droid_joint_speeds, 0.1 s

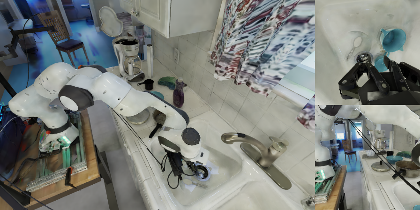R joints -43 54 2 -76 16 134 -45, 594 -467 -58, 19 11 -97, 9 99 13, 38. Camera 276 -752 739, 31 66 -68, 91 -42 0

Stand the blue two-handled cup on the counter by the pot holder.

[-0.01, 0.05, 0.06, -0.02, -0.04, -0.05, -0.20, 0.54]
